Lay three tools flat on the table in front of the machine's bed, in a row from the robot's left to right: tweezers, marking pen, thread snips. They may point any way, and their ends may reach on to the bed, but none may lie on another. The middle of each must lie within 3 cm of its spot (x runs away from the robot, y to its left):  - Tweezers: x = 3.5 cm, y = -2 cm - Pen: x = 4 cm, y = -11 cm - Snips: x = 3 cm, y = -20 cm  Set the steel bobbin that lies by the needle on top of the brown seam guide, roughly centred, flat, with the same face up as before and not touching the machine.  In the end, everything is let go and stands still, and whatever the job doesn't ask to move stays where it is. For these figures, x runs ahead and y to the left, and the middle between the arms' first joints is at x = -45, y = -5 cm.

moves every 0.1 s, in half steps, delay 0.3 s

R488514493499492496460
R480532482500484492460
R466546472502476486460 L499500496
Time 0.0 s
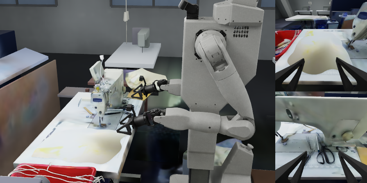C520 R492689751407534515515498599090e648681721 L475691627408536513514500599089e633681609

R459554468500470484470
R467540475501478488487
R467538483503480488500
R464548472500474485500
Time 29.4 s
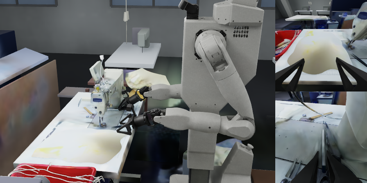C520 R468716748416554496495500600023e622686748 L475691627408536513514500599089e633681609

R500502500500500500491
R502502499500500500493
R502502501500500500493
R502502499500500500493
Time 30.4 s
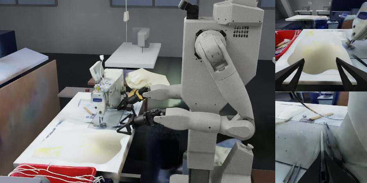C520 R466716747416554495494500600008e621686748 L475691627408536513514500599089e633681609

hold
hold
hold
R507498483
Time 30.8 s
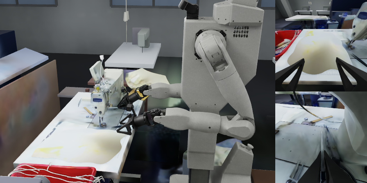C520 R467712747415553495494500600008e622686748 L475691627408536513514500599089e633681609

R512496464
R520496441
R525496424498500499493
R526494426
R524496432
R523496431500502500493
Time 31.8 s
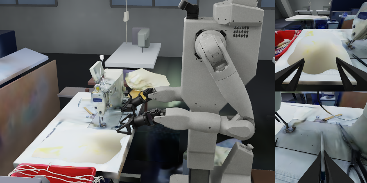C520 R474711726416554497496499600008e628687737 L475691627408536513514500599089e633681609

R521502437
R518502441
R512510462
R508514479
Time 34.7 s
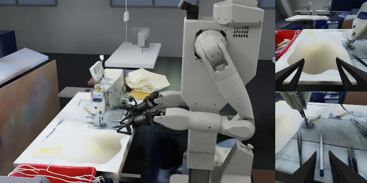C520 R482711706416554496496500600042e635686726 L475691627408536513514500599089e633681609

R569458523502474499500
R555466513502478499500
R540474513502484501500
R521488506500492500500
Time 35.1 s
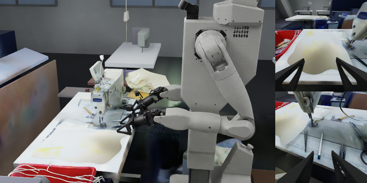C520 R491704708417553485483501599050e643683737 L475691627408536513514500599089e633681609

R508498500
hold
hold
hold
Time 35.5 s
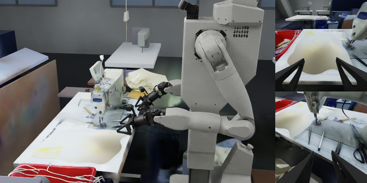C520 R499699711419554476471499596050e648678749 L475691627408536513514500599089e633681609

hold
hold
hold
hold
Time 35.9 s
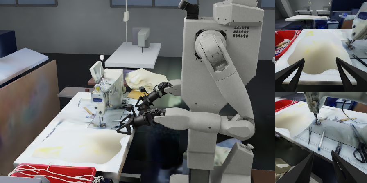C520 R499699711419554476471500596050e648678750 L475691627408536513514500599089e633681609

hold
hold
hold
hold
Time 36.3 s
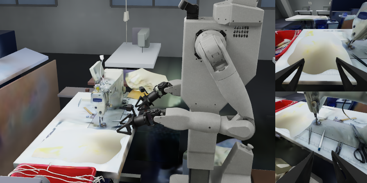C520 R499699711419554476471500596050e648678750 L475691627408536513514500599089e633681609

hold
hold
hold
hold
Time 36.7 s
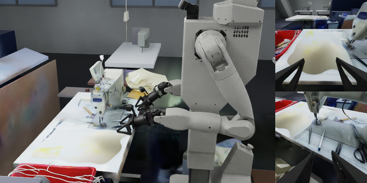C520 R499699711419554476471500596050e648678750 L475691627408536513514500599089e633681609

done
